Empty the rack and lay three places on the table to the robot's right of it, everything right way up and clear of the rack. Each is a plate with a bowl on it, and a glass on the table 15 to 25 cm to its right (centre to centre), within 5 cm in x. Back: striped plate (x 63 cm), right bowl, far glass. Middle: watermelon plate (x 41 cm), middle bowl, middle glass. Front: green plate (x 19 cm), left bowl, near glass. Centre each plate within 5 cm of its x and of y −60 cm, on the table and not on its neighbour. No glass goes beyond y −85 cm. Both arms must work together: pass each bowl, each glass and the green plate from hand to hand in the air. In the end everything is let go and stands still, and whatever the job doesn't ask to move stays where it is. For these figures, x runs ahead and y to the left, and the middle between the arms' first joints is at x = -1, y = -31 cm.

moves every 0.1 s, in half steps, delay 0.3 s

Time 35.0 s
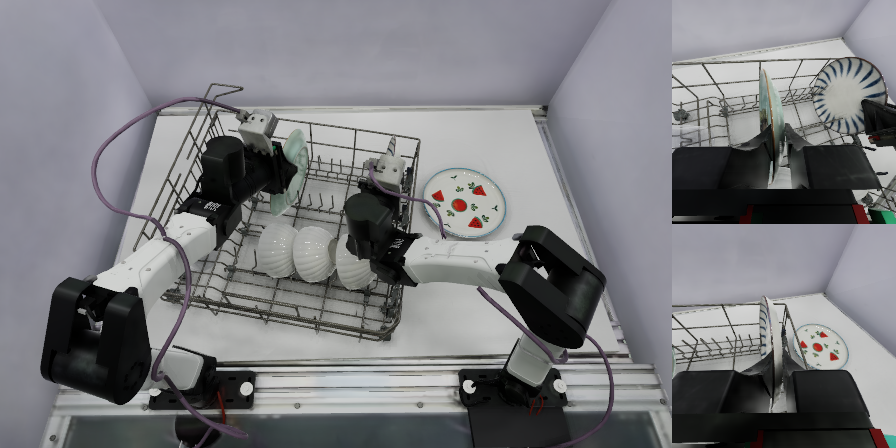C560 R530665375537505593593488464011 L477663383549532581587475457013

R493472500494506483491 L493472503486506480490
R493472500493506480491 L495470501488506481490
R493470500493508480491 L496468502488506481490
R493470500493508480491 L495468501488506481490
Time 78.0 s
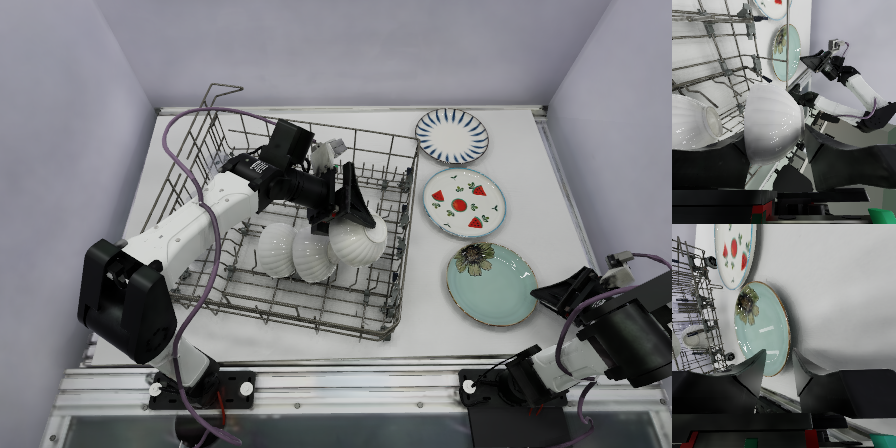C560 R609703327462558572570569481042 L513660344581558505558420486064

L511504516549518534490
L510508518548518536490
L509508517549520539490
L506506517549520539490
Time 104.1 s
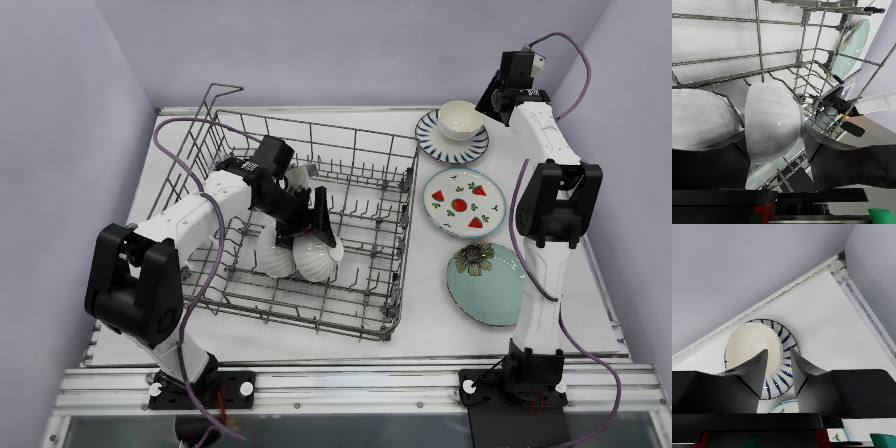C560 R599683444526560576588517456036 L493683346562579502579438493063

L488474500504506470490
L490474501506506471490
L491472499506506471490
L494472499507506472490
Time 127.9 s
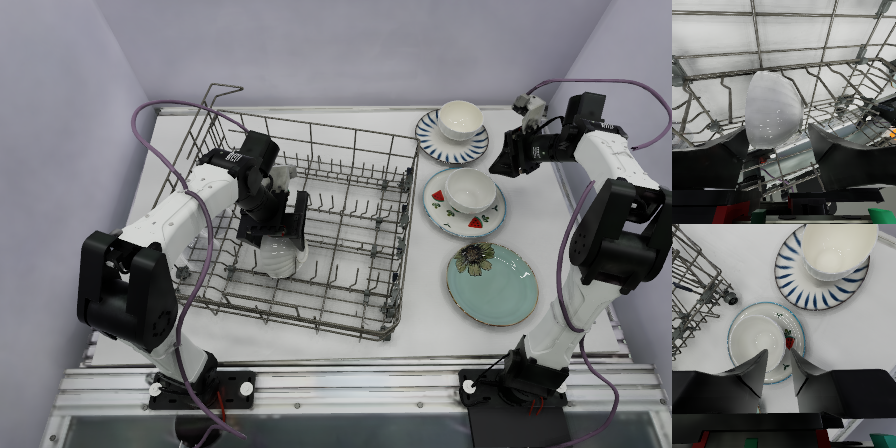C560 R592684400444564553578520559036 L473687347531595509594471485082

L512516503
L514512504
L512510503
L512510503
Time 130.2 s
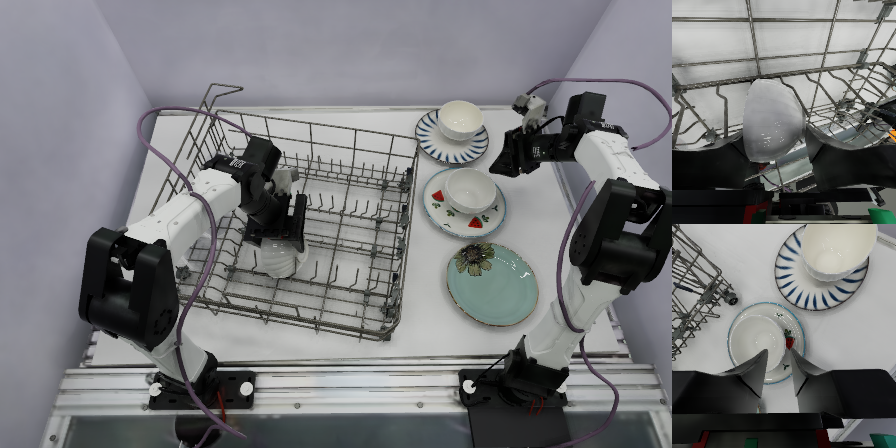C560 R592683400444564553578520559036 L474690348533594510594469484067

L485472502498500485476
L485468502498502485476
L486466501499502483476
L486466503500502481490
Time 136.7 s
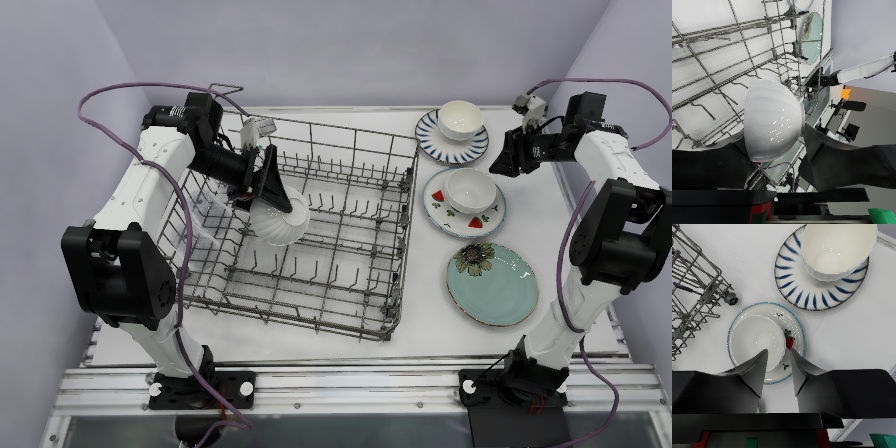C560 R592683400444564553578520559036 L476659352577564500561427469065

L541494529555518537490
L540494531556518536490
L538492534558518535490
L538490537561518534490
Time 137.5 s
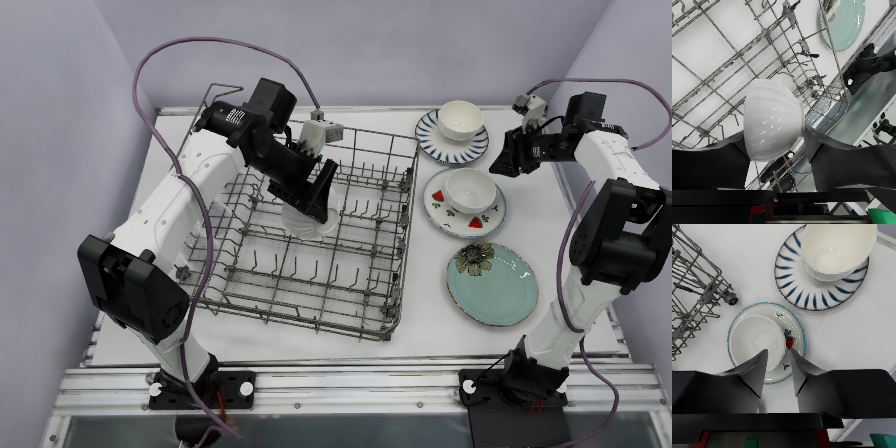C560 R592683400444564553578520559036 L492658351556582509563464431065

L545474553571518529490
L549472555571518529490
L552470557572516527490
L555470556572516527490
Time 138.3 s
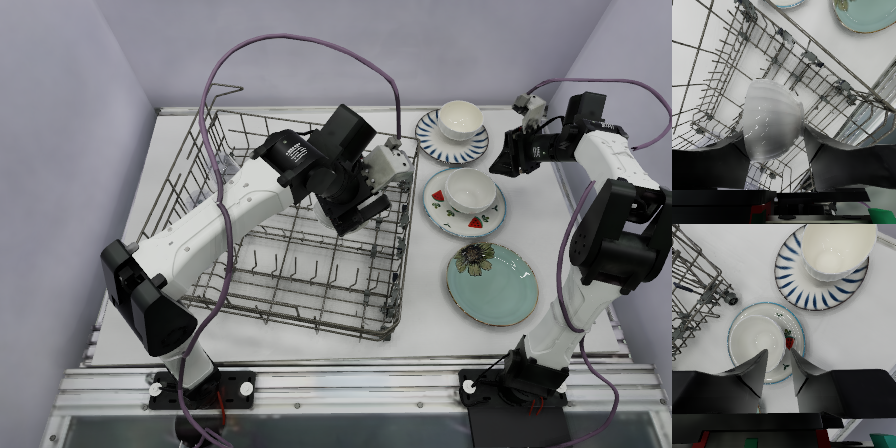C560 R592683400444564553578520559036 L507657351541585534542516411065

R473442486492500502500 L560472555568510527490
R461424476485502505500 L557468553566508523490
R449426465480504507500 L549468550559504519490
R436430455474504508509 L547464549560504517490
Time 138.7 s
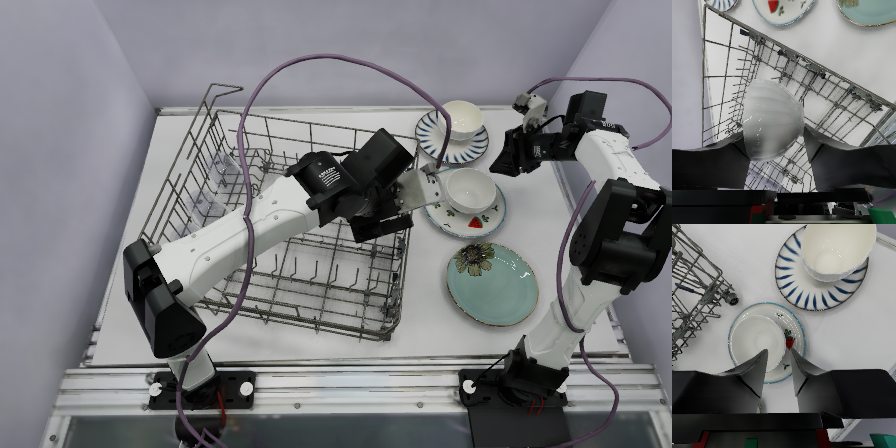C560 R592682400444564553578520559036 L516657351537580547525540412065

R432436450472504509509 L548462545558504516490
R436442448469506509506 L550462541558504516490
R437442446469506509507 L550464537557502518490
R437440441469508509507 L551466535557502518490
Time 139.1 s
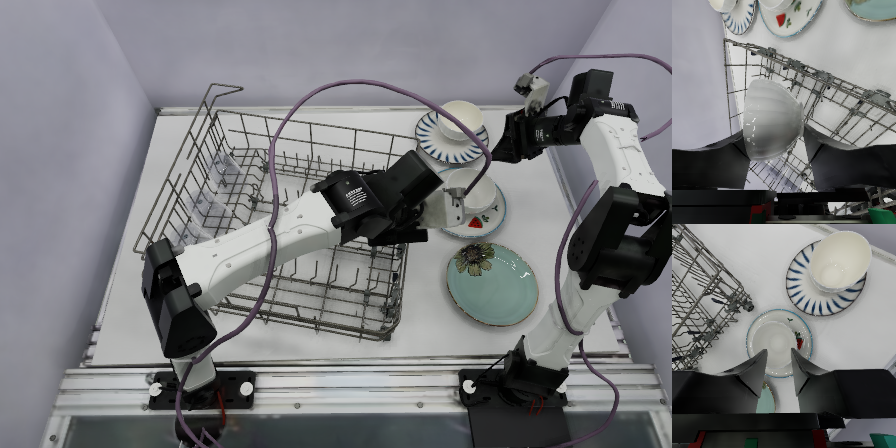C560 R587669398443565551578523558041 L523656353534575557511557419065

R437442441469508509506 L549464531555500517490
R436440439469508509500 L550460530556500515490
R436440439469508509500 L549456527556500515490
R439442438469508509500 L547454526556498515490
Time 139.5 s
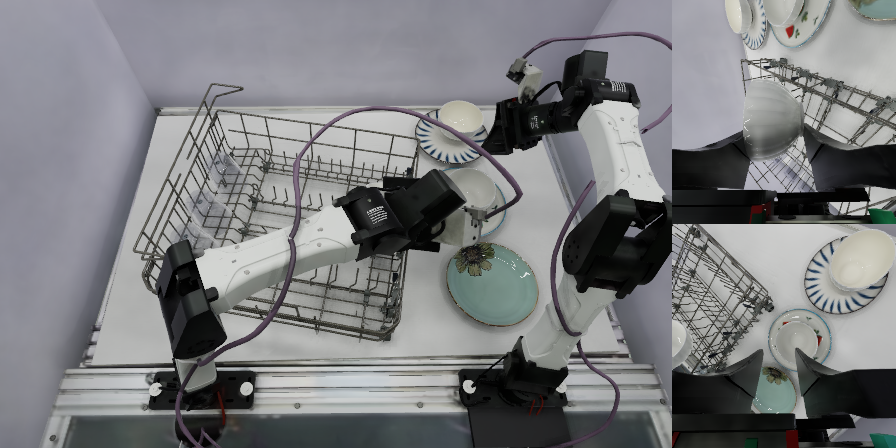C560 R578660393442568545578532553051 L531656353534568565497570428065

R440452436467506508500 L538456525551496512490
R446464438468506507500 L530456525545492506490
R452476443469506505500 L520454526538490502490
R460488450472504504500 L513454524536488498490
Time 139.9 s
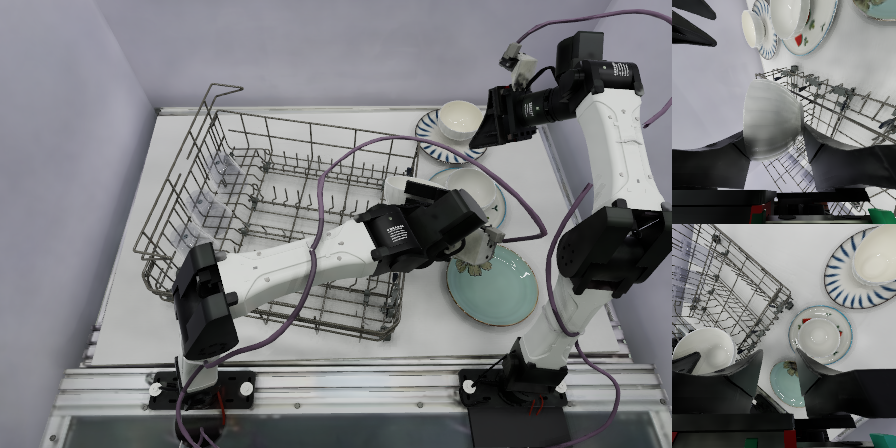C560 R569649387440569540578540548052 L538655353534561572484579441065

R466490459476504502500 L512460523533488499490
R476496470481502500500 L509464520530486497490
R480500474484502500500 L506470517525486497490
R481506477484502500500 L503474518524484495490
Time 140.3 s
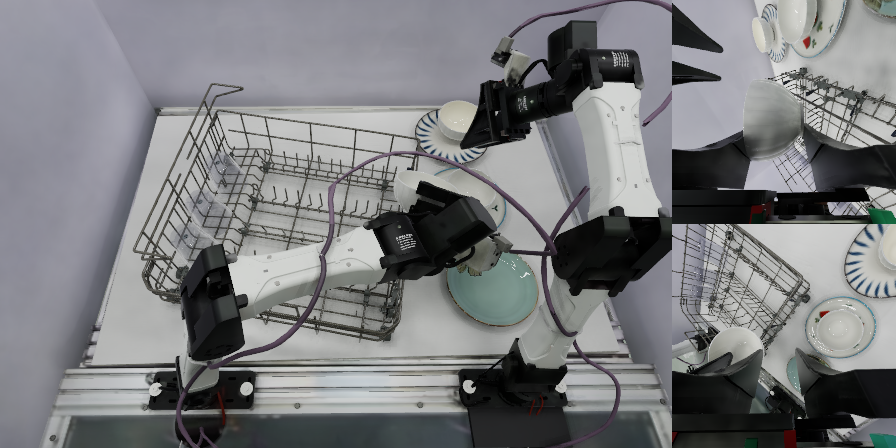C560 R563644381438571535577546543052 L541653353535556575479583448065

R481508477484500500500 L500474519521484496490
R478506478484500500500 L500476519522484494490
R478504478487498499500 L500476516519484495490
R480504479487500499500 L496472514517486494490
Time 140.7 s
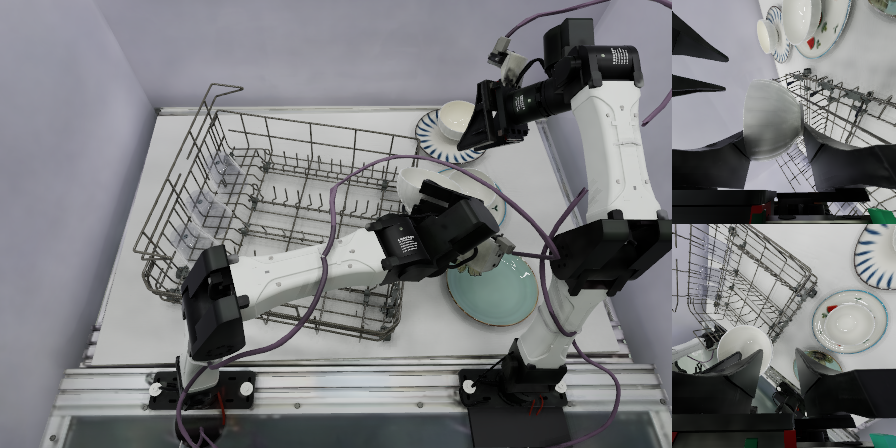C560 R560642378438572532578549540052 L542652354535554577478584451065

R484508484487500499500 L493474512515486495490
R489508487489500498500 L489476510510488494490
R492508490491500499500 L490484508507492497490
R492508493492500498500 L492492505
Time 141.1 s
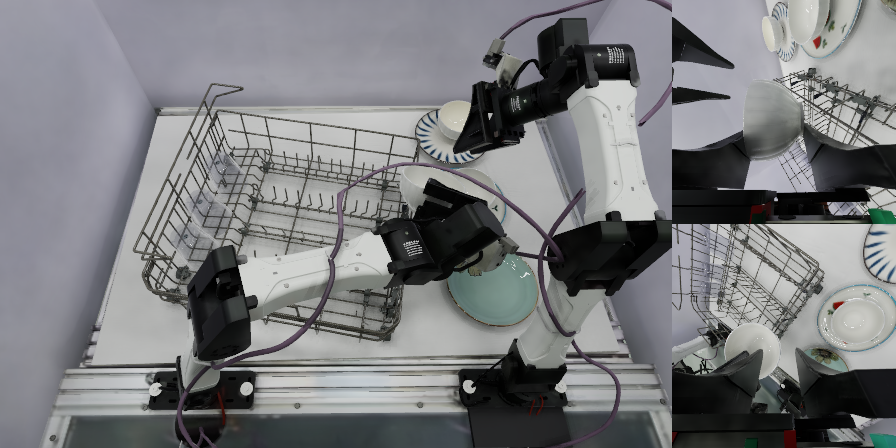C560 R558641376438573529577550539052 L543652354533549580479587455065

R492508493492500498500 L496498502
R492508493494498499500
R493508496494498499500
R497510498
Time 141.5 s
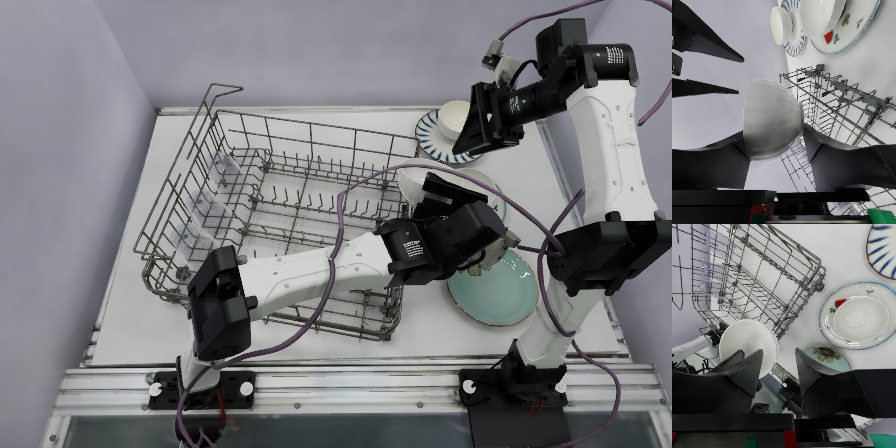C560 R558641375438573528577551538052 L542649356531545584483589458065

R499510502
R500510504
R500510504
R500506504
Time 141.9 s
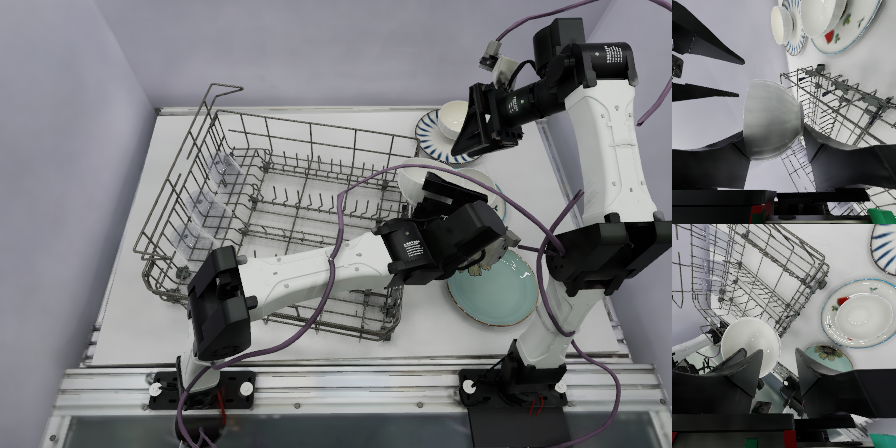C560 R557641374438574527577551538052 L542649356531545584483589458065

hold
hold
hold
hold
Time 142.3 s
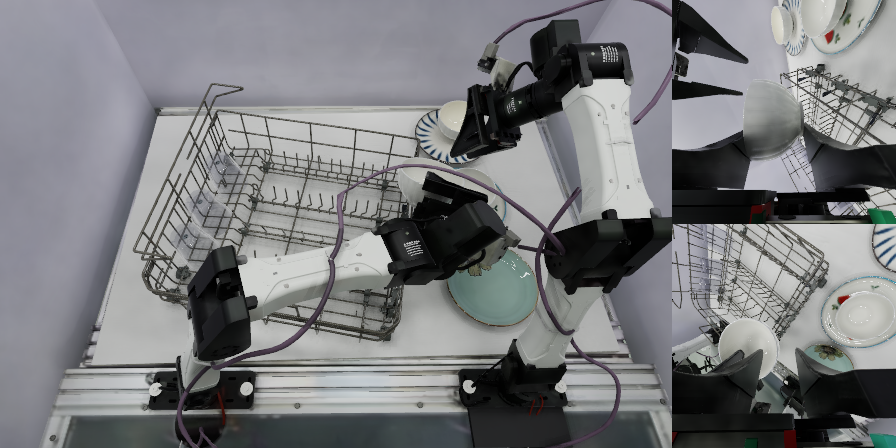C560 R557642374439575526578551537052 L542649356531545584483589459065

hold
R493510496
R489520491502500501500
R479536485504502500500
R475538480509502501500
R473526484519502500494
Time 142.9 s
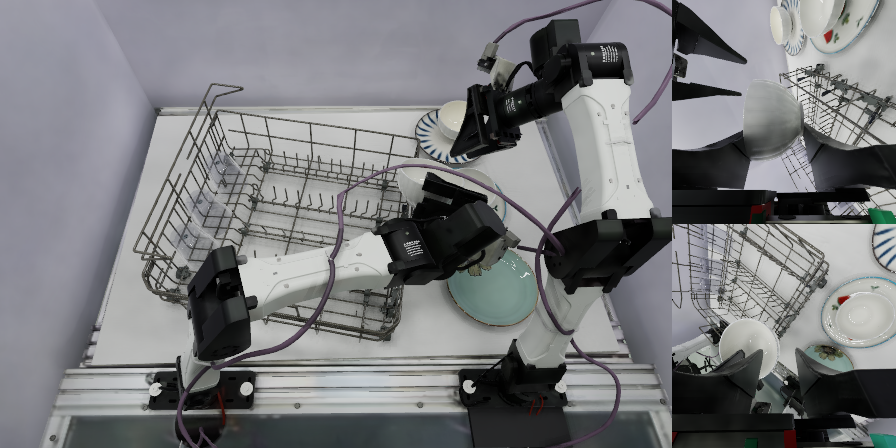C560 R556643374438575525578552536052 L542649356531545584482589458065

R472518493525502501494
R484506504522504502495
R493500512518504501500
R501490517515504502460
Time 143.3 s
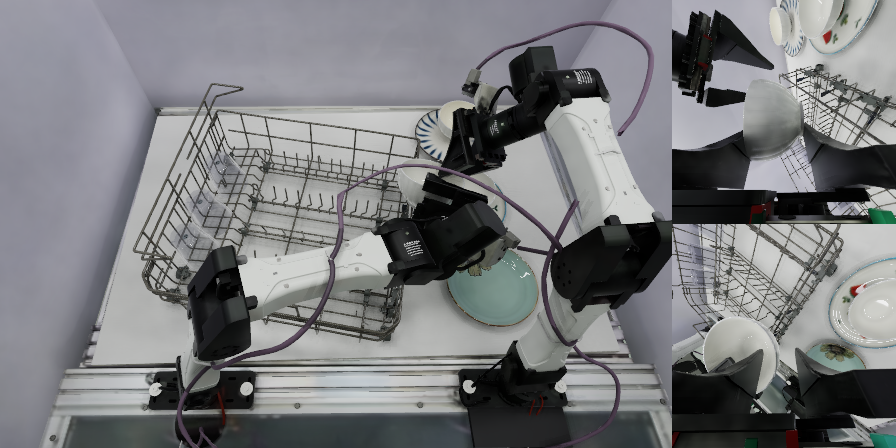C560 R552652369439576521578553535049 L542650356531546583482589458065

R503492511512504500460
R502494504509502501467
R502494501506502501494
R503494502506502501495
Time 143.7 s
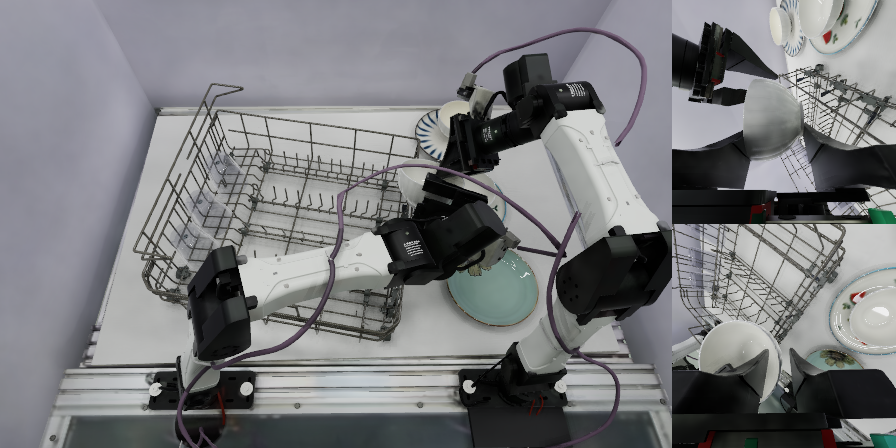C560 R550653369439575526578551537020 L542650356531546583482589458065

R502494501504502500495
R502494501 L500498500501498498525
R502494501 L500498500500500500525
L500498500500500500523
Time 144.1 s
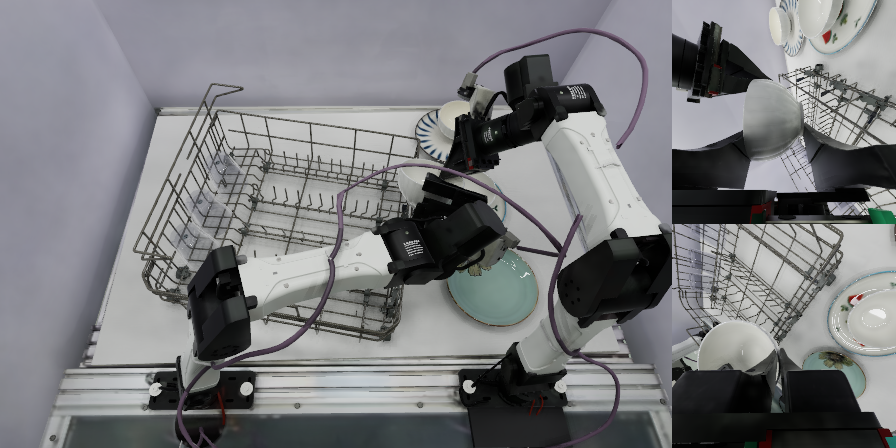C560 R550653369439574528578550538007 L542650356531546583482589458065

R498496499 L498504499
R497496498 L497508498
R497496498 L497508498
R497496498 L496508500
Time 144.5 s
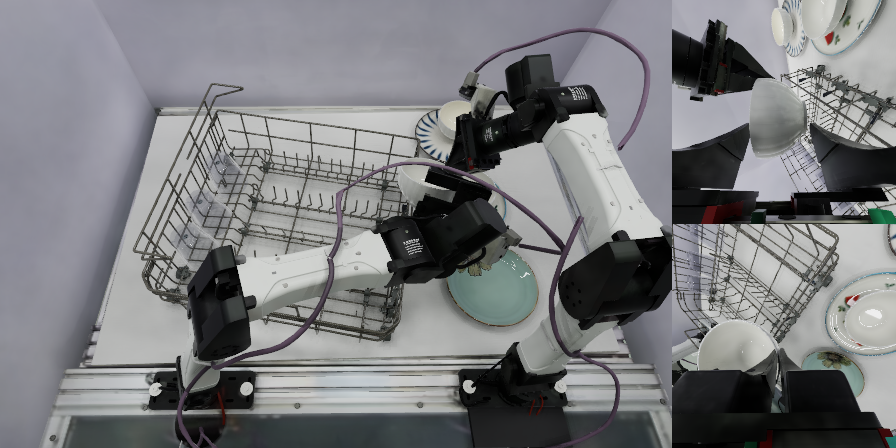C560 R551653370440574529579549538006 L543648356532545583483589458088

R508508514502498501495 L490498482
R518518532504498500495 L484490465
R543532537509494496495 L476480446
R564546538512488491495 L471474431
R576556533513484489495 L466476428
R573550499511478490495 L446492447493498508500
R567540470509474493495 L427512466487496513500
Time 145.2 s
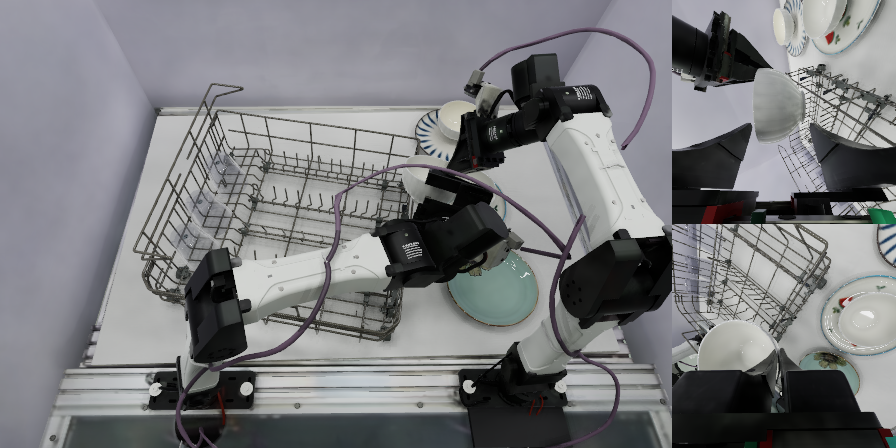C560 R555654372441574532580547538006 L542646352532544584484590459088

R562528446508472495495 L415524479483496518500
R542510446505476499495 L428526487484496516500
R537508438512476500495 L426534495478498517500
R533518433515474502495 L420548506474500520500
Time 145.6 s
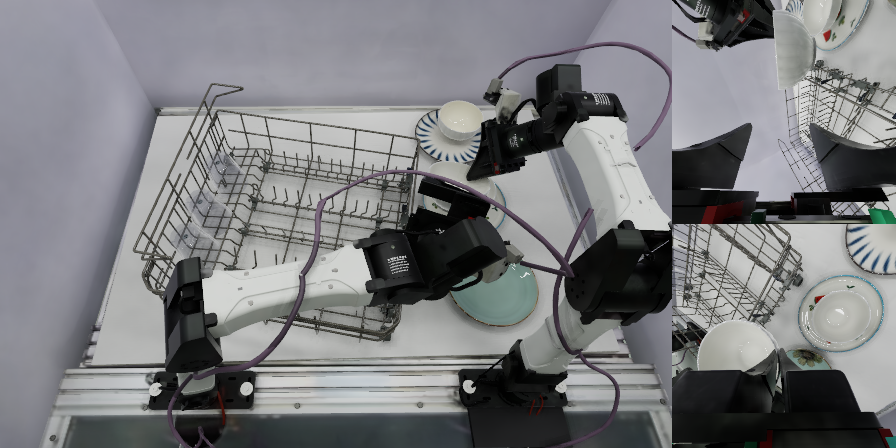C560 R568661373444576533580540544006 L537640345533545583484589458088

R541536424515474502495 L407560512468500523500
R533530445513478501495 L423554508473502519500
R529536455518480501495 L425550502471504518500
R523548458521478503495 L425554497471506518500
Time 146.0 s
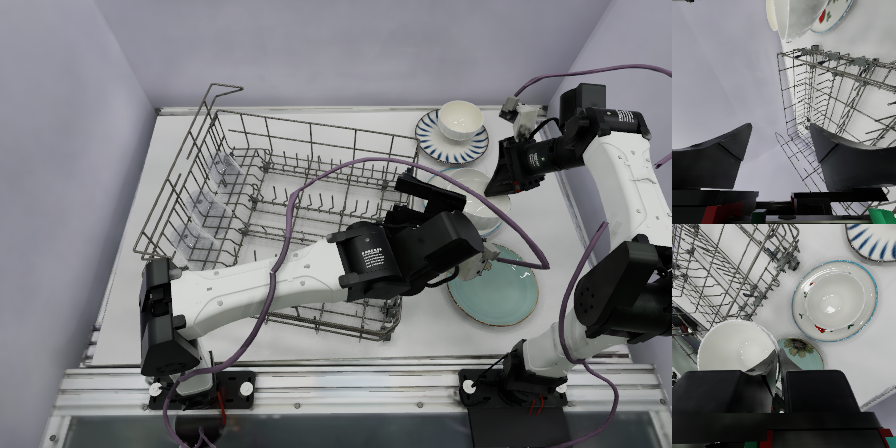C560 R575663365443575533578536551006 L526640345529551581481586452088

R525564450523478504495 L415560498467506520500
R522548464520482505495 L429554497470506519500
R520548475525482505495 L428552496470506519500
R516552477527480505495 L428556492469508521500
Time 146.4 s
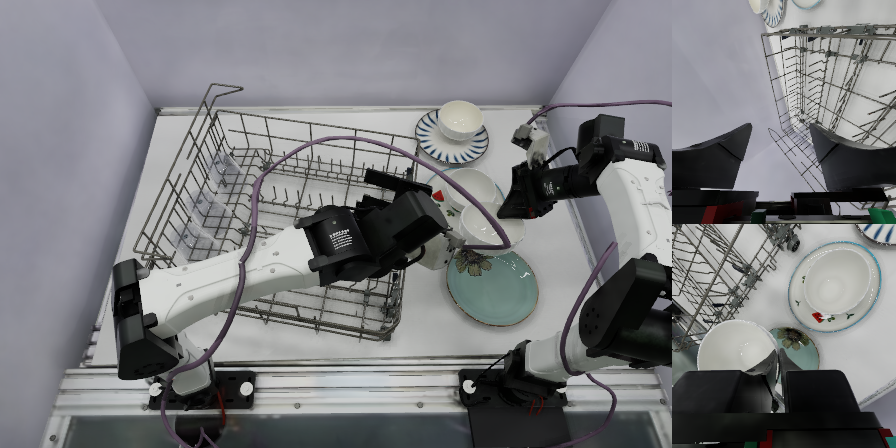C560 R582670356442574534575532558006 L515643348526560576479580444088

R518568469527482505495 L414564493465508523500
R515554474523484504495 L426556491469506521500
R509550485521486503495 L425554490470506519500
R503550490520486505495 L424556487467508520500
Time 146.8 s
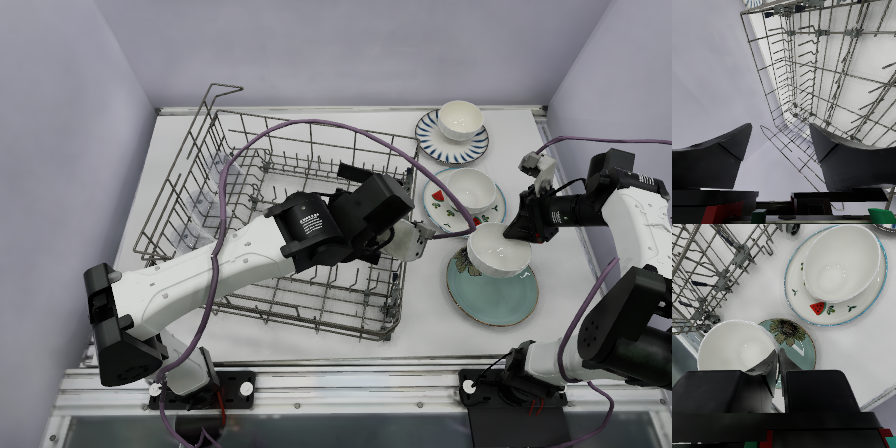C560 R587679351440570538572527564006 L504646350522568570476573436088

R501562487518488506495 L412564487463508522500
R498546487513490505495 L429556486468508518500
R496538495510490506495 L429556483468508518500
R492532502508492507495 L429560479466510517500
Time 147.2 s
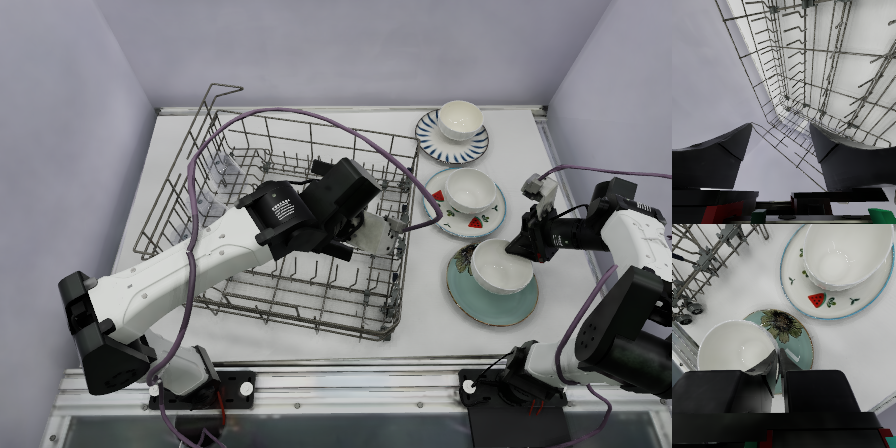C560 R590689347439568542570520568006 L492649352518575564474566430088

R488538500504494509495 L416564480461508519500
R487534495498494511495 L431556480467508515500
R487534495497496510495 L433554476466508514500
R489534496497496510495 L432558473464510513500
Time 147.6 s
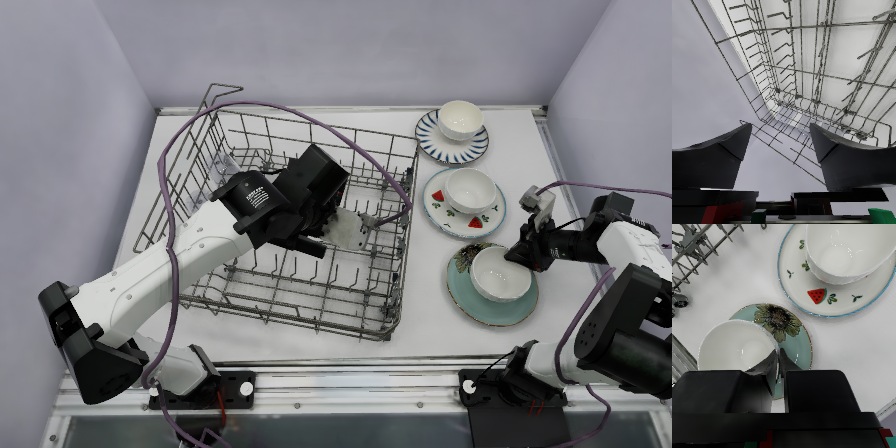C560 R591694347440566544569515571006 L480653353513581557472558424088

R487540495497496510495 L418562474460508516500
R486534492496496511495 L431556475464508513500
R485524491496496511495 L437556469464510513500
R487522487494496510495 L436558467463512511500
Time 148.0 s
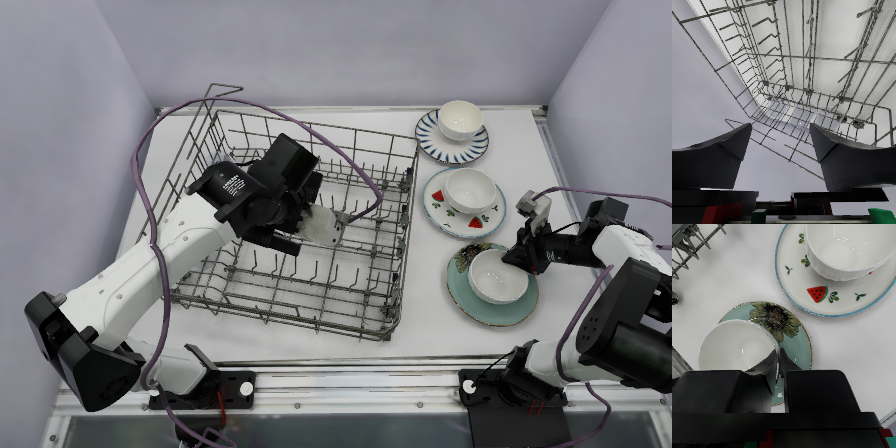C560 R591698347440566545568514572006 L469656354509586550471550418088

R488524486492496509495 L422562467459510510500
R488524486490496508495 L435554468464508509500
R489524484491496507531 L439554466463508508500
R489522484490496506531 L441558462461510507500
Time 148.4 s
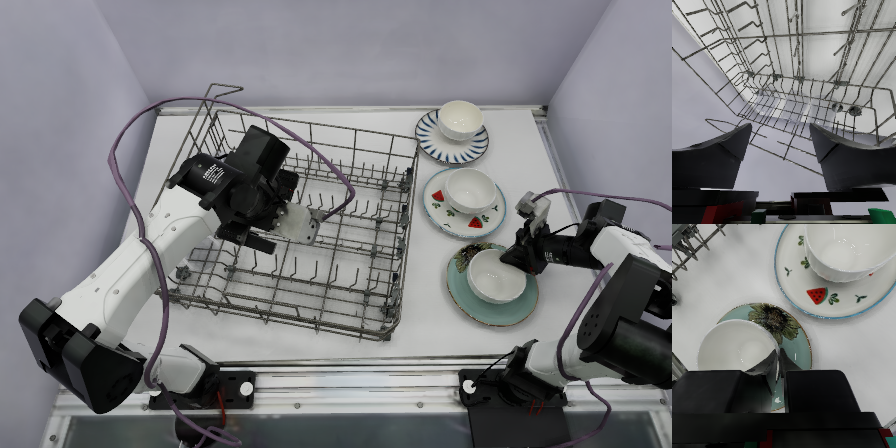C560 R591699348438564546568514572006 L457660355503591542469540414088

R491518483492498502527 L426564460457508509500
R497504493 L440558464461508507500
R501496498 L445560463459510506500
R502494501 L445564463457510505500
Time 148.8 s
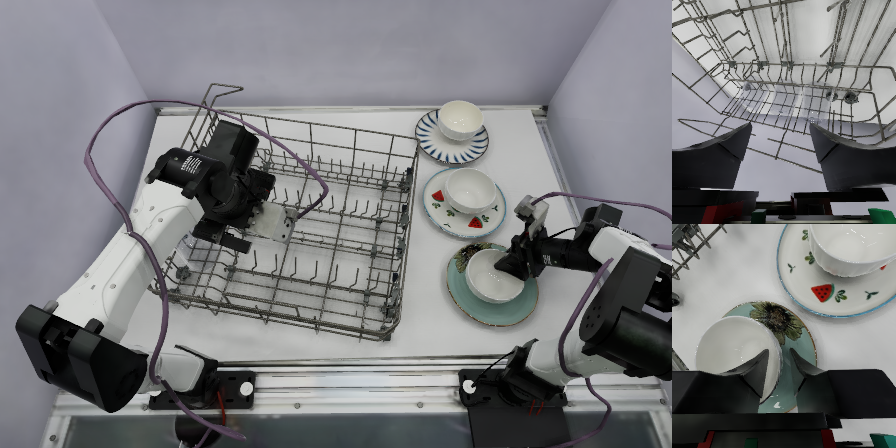C560 R590702347436563544567519572035 L445662354499594534469532410088

R502494501 L430572461453508505500
R502494501 L427570459454506503500
R502494501 L439566459455508501500
R502476501 L470556461463510496500
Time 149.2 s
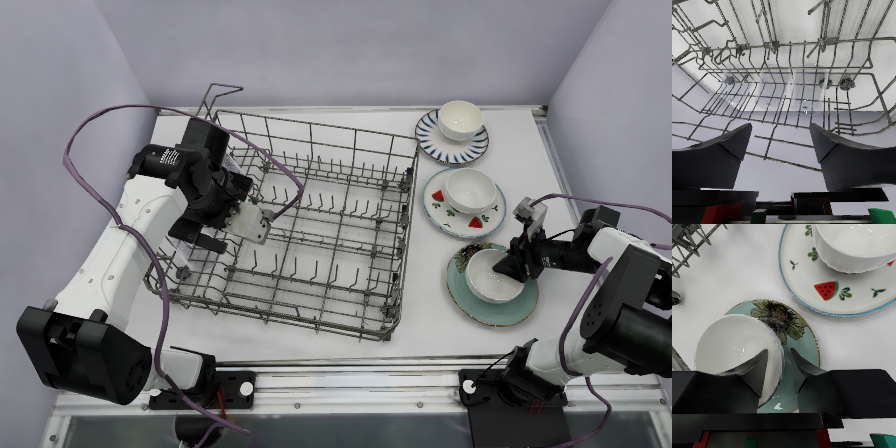C560 R590702346435563543567519572036 L434665354494596527469524408088

R500458500 L495548462468512495500
R505440499 L512542465472510493500
R512430500 L513540463474508494500
R514436497 L512538465474506494500
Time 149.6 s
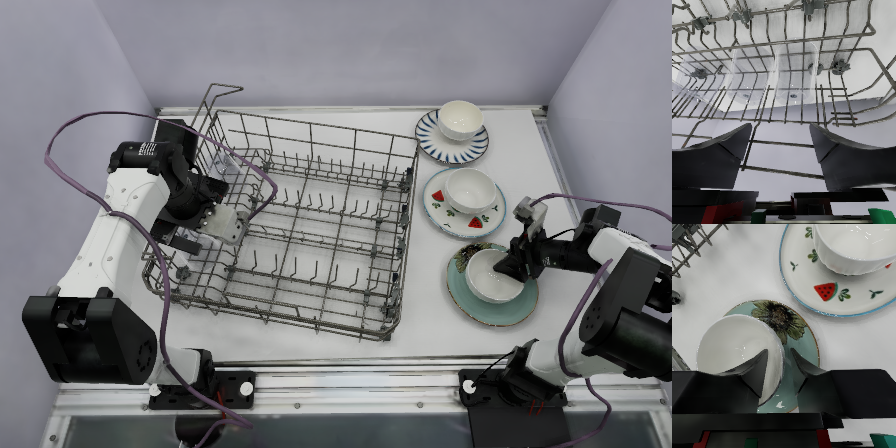C560 R590701346436563543567519572036 L422669353490598518470514406088

R512448491 L510538464475506495500
R509466489 L510534468477504496500
R508470491 L507524476484502495500
R509472493 L507508488491500495500
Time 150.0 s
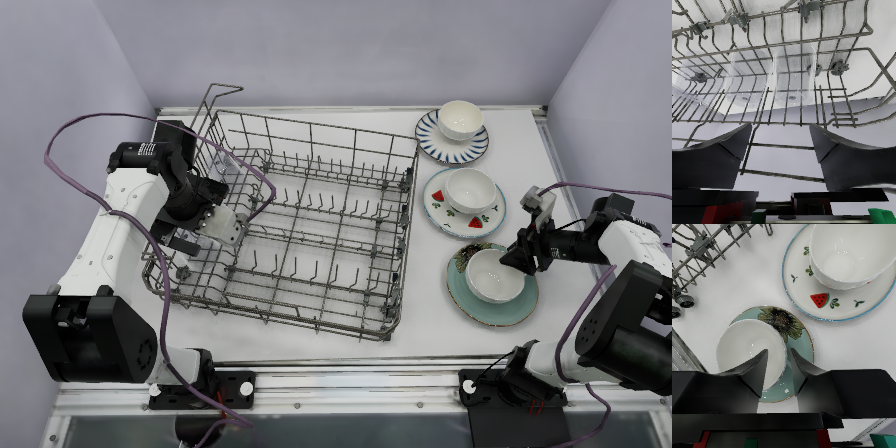C560 R590692346436563544566517573036 L423671352491598515468512406088

R513470498 L505502496
R513470501
R513472501
R512472500 L500496504
